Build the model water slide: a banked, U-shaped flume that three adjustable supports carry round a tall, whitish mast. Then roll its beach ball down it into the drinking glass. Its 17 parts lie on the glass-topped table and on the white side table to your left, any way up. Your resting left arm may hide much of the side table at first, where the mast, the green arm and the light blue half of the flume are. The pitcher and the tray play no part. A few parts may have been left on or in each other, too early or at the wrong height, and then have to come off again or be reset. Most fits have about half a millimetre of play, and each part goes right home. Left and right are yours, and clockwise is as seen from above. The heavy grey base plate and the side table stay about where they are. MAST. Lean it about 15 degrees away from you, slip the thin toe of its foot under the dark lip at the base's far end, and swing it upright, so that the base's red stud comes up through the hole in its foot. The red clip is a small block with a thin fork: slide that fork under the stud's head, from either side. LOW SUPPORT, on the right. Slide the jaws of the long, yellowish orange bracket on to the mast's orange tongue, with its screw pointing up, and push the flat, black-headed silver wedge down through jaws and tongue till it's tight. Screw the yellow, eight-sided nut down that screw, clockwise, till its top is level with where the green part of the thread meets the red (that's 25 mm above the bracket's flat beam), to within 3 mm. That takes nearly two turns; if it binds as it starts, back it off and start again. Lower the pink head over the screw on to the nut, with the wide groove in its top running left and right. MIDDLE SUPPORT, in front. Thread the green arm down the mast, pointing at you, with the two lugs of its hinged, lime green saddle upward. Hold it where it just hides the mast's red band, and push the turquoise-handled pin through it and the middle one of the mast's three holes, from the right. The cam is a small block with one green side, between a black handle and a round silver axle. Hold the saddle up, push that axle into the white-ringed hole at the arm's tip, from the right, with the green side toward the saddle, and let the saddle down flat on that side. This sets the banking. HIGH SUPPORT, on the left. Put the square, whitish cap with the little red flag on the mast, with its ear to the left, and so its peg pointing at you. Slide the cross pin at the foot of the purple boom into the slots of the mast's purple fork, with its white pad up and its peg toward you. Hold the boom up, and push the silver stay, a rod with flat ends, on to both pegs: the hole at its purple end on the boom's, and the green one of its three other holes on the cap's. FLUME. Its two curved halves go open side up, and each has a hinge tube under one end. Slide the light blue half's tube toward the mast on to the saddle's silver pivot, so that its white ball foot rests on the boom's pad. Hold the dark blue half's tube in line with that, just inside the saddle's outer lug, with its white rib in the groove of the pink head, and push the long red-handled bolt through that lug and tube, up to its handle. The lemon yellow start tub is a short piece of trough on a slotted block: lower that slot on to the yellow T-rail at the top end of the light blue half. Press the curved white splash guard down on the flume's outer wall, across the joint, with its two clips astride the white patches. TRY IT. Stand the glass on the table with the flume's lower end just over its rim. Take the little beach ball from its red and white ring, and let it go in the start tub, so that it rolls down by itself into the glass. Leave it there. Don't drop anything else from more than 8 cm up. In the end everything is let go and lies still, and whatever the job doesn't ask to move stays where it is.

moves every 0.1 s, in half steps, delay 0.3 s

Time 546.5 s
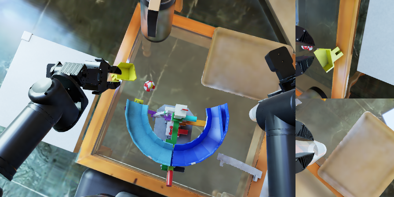C578 R585733295496599509592500540031e563651217 L474750319542589519511475596020e415655239

R523522488493494495519e529488508
R528520485492494493508
R521522489494494496500
R516524492
